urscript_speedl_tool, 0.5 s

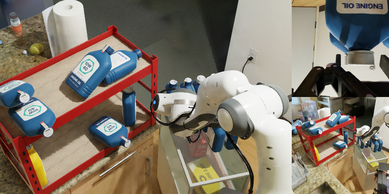R 327 1238 1082, 84 49 22, -25 0 97, 67. Camera 1315, 0 72 70, 100 0 0

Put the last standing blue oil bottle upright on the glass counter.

speedl(in_tool([-0.047, -0.002, -0.051, -0.02, -0.02, -0.02]), a=5)
rq_move(63)
